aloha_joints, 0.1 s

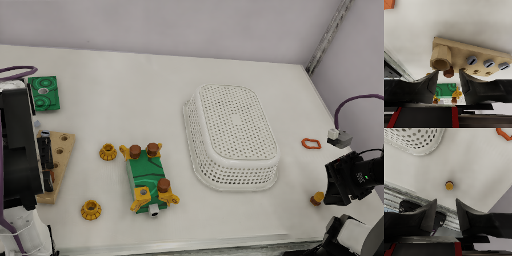R joints -40 51 35 -62 -27 -60, 140 -356 82, 43 21 -88, 41 -91 -2, 53. L joints 12 86 51 -55 -1 -84, 233 321 42, -1 1 -100, 100 10 -1, 58. Camera -249 190 731, 66 -24 -71, -15 -97 19
[0.208, 1.495, 0.889, -0.963, -0.017, -1.460, 0.64, -0.695, 0.883, 0.616, -1.075, -0.465, -1.049, 0.58]

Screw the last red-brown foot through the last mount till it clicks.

[0.208, 1.495, 0.889, -0.963, -0.017, -1.460, 0.64, -0.708, 0.898, 0.574, -0.990, -0.479, -1.070, 0.59]
